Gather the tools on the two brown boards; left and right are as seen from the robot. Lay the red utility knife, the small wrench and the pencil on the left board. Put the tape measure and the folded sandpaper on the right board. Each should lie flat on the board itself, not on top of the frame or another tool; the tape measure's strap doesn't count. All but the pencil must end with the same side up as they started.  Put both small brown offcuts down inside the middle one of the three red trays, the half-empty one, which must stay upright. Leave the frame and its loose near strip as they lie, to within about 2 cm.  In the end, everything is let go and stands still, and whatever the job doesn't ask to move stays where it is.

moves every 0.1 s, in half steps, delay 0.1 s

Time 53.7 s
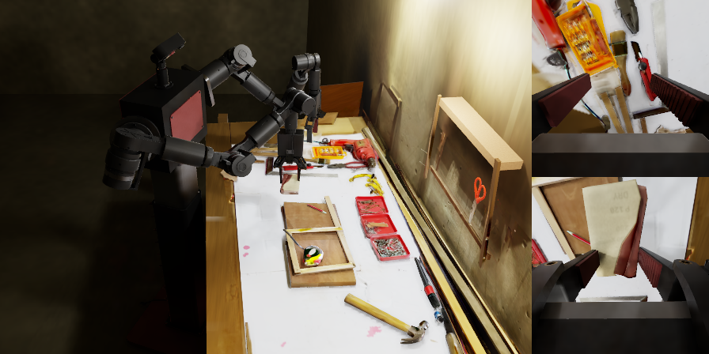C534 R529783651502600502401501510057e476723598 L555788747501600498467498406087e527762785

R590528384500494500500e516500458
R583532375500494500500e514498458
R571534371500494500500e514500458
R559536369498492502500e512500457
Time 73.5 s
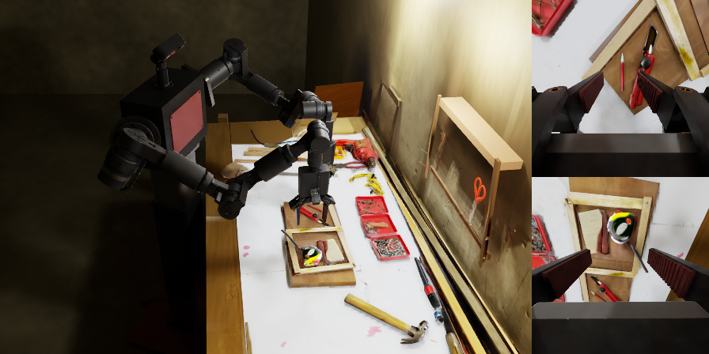C534 R542779588500600500402500481085e479733572 L561795652498600497444497417054e539729726

L680528736502406502500e535546647
L659522755504406501500e523538645
L625514751506416499500e511528633
L589506711507434497500e503518606
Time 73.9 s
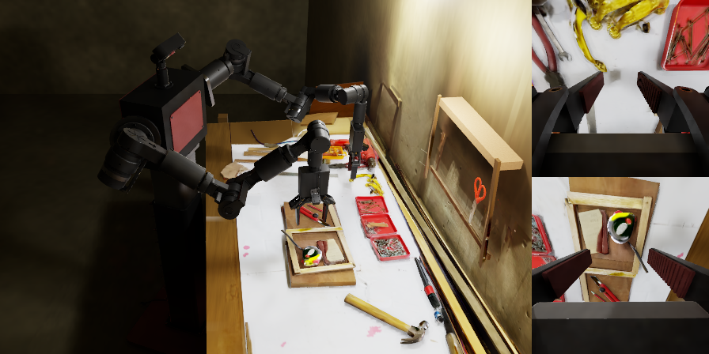C534 R542779588500600500402500481085e479733572 L596800700499600497510498401054e545738753

L548502632504460499500e498510566
L517500553500484500500e498504528
L505500511
hold
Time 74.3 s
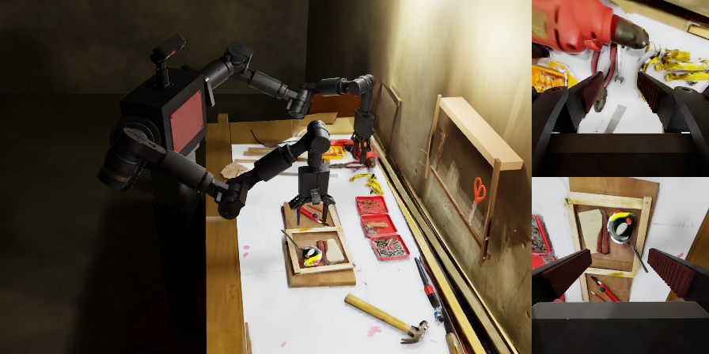C534 R542779588500600500402500481085e479733572 L605801725500600500535500406054e546740767

hold
hold
L506506501500500498460
L510512503502498498460
L509514505502496500460
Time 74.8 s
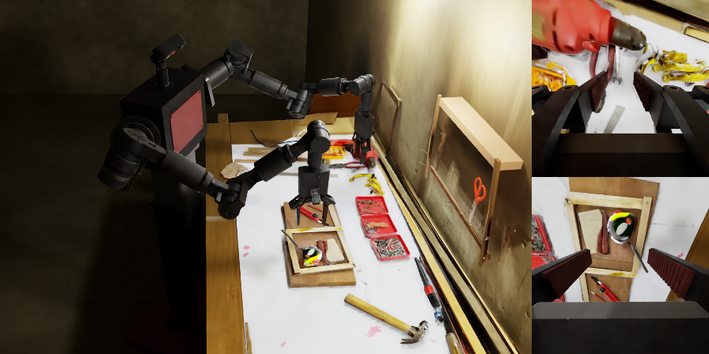C534 R542779588500600500402500481085e479733572 L606801724501600500535500406033e546740767

L510512503500496500478
L506508501
L506508503
L506510503
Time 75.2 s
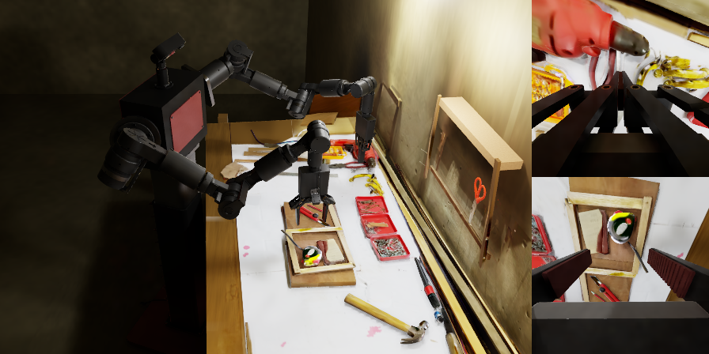C534 R542779588500600500402500481085e479733572 L608803725501600500537500407000e546740767

L506512503
L504510501
L504508501
L504508501
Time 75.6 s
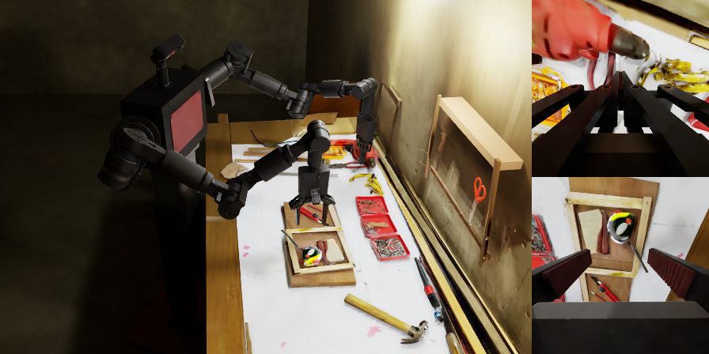C534 R542779588500600500402500481085e479733572 L609805725501600500538500407000e546740766

L504506501
L502506500
L500506502
L500506502
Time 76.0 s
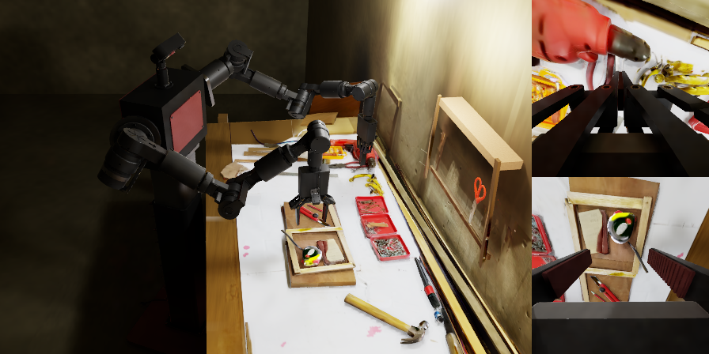C534 R542779588500600500402500481085e479733572 L609806725501600500538500407000e546740766

L500506500
L500506500
L500506500
L498506500
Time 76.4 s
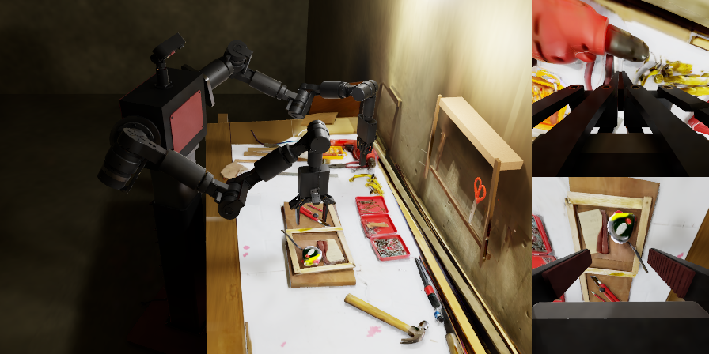C534 R542779588500600500402500481085e479733572 L610807725501600500538499407000e545741766

L500504500
L500504500
L500504500
L500506502
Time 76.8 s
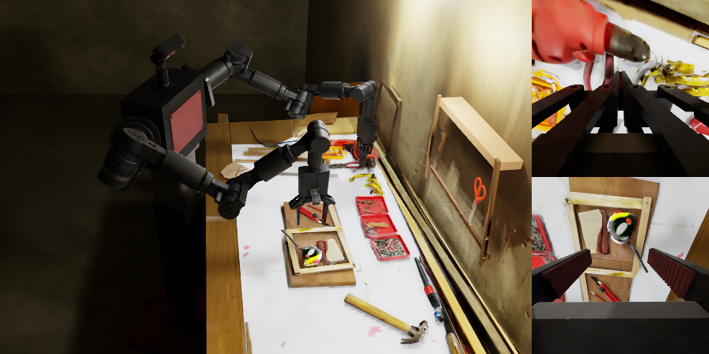C534 R542779588500600500402500481085e479733572 L610808725501600500538499407000e545741766

L500506500
L500506500
hold
hold
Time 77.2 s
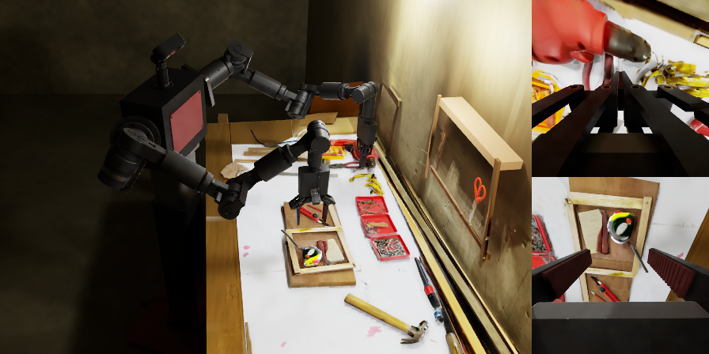C534 R542779588500600500402500481085e479733572 L610809725501600500538499407000e545742766

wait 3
L500502502
L499504504
L499504504
L498504502
L498504502
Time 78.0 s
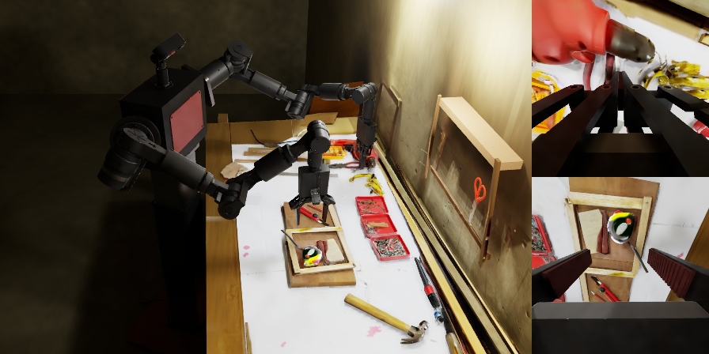C534 R542779588500600500402500481085e479733572 L609810725501600500537500407000e545742767

L500504500
L500504500
L500504500
L500506500
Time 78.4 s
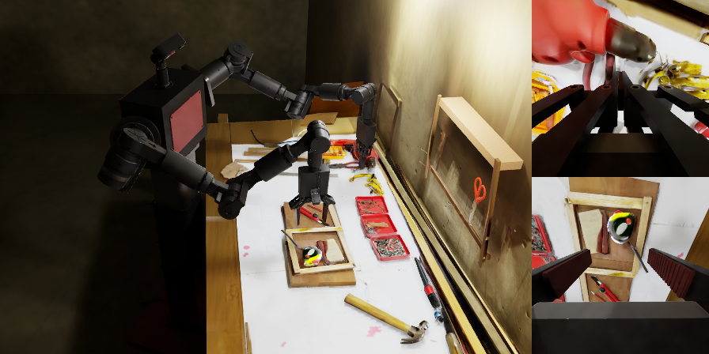C534 R542779588500600500402500481085e479733572 L609810725501600500537500407000e545742767

L500506500
L500504500
L500504500
L500506500
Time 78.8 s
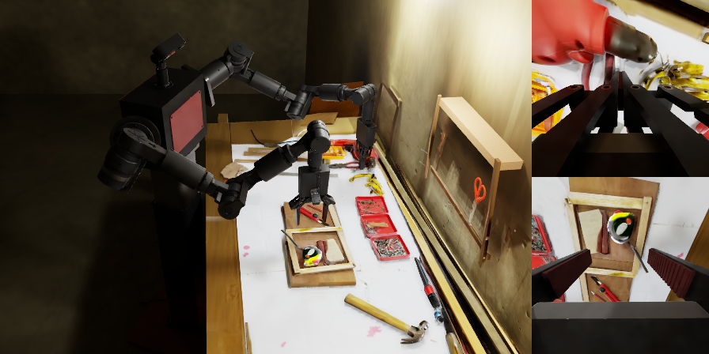C534 R542779588500600500402500481085e479733572 L609811725501600500537500407000e544743767

L500506500
L500504500
L500504500
L500506502
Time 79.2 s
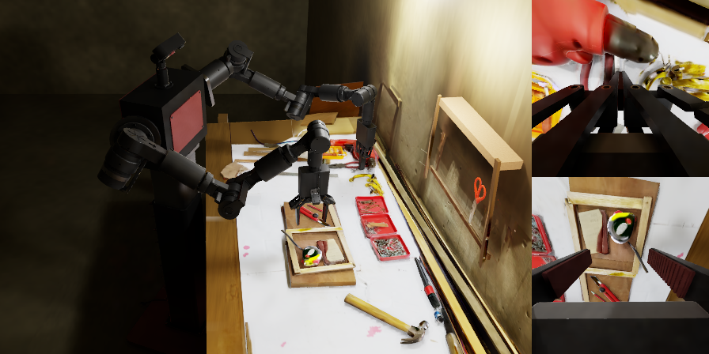C534 R542779588500600500402500481085e479733572 L609812725501600500537500407000e544743767

L500506500
L500506500
L500504500
L500500500
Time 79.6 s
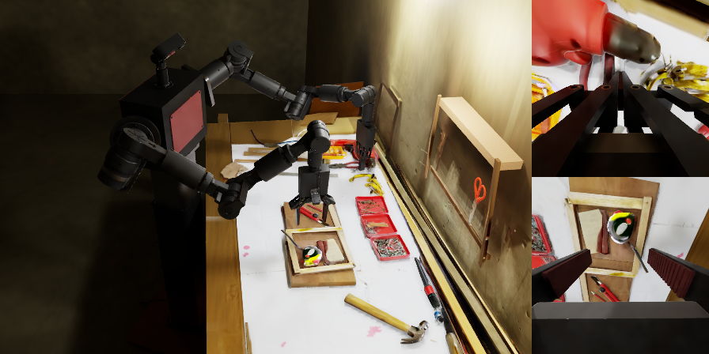C534 R542779588500600500402500481085e479733572 L609813725501600500537500407000e544743767

hold
L500500500
hold
L499500494
L500500488
L502500488
L502500488
L500502488
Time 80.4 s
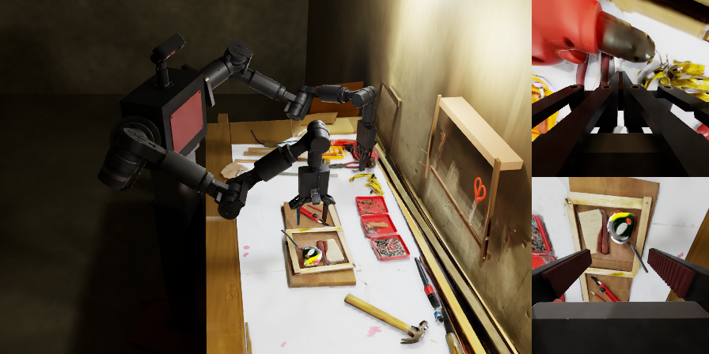C534 R542779588500600500402500481085e479733572 L610813724501600500537500407000e544743765

L499502490
L499500490
L501492494
L500484498
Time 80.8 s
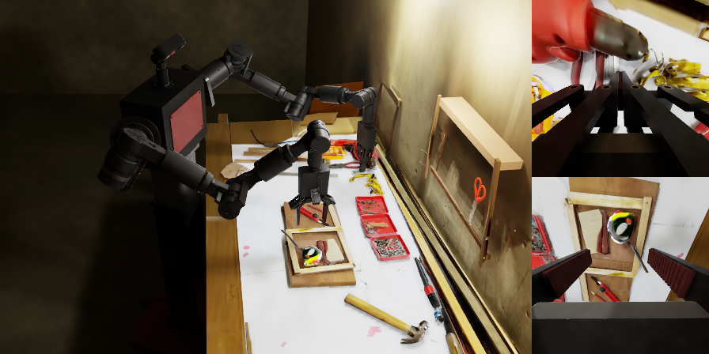C534 R542779588500600500402500481085e479733572 L610813722501600500537500407000e544743764

L494482501500500500525
L489484505500500500525
L493492503500500500521
L500498502500500500505
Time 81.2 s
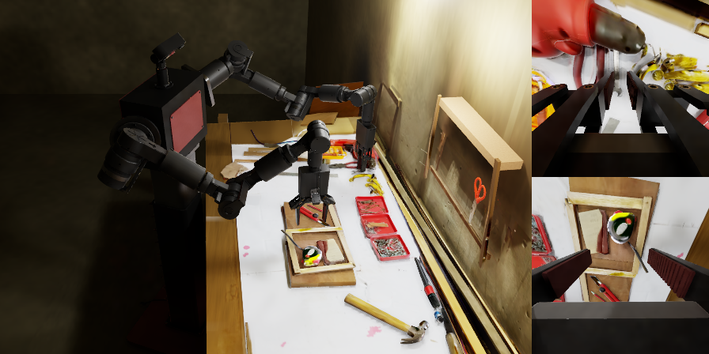C534 R542779588500600500402500481085e479733572 L608810721501600500536500407022e544742764

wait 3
L500502502
L499502504
L499502504500498502500
L501504504
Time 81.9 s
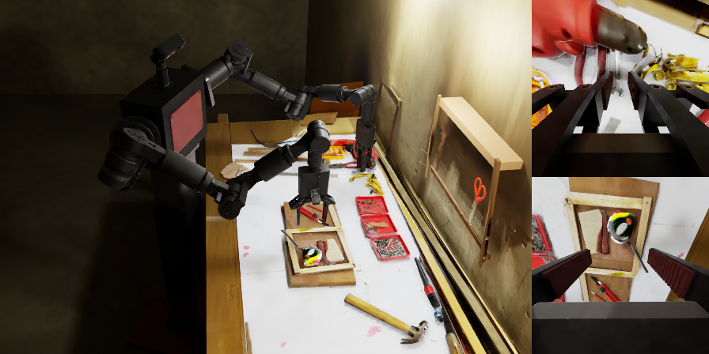C534 R542779588500600500402500481085e479733572 L608811722501600500537500407024e544743765

hold
L500502502
L500504500
L500504500
L500504500
L500506500
L500506500
